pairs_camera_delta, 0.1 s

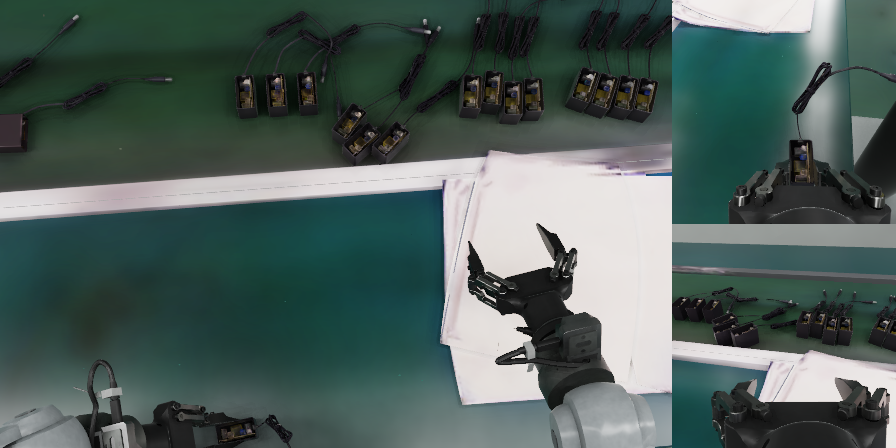R 211 15 1180, -21 -64 74, 97 -25 6, 89. L -128 262 1189, 63 6 78, 21 95 -24, 26. Camera 1252, 0 -24 -97

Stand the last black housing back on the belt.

L: position x=+1 y=-10 z=-32 rotation rx=+0.3 ry=+0.3 rz=-0.1 grip=-26
